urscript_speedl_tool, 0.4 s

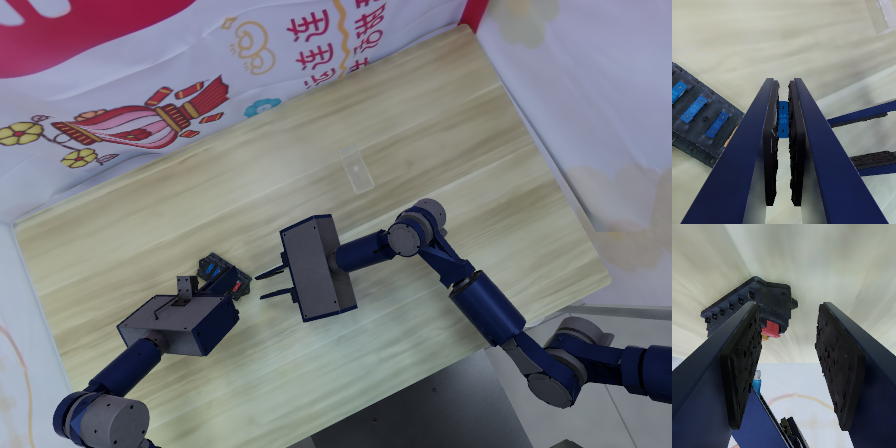R -114 810 17, -71 68 -20, 27 0 -96, 28. L -175 777 32, 39 73 56, 89 -47 -1, 4. Camera 868, 1 99 16, 100 -1 0

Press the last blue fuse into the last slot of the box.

speedl(in_tool([-0.026, 0.022, 0.091, -0.02, 0.00, -1.25]), a=5) # right
rq_move(255) # right
speedl(in_tool([0.054, -0.133, 0.001, 0.08, -0.07, 1.54]), a=5) # left
rq_move(255) # left
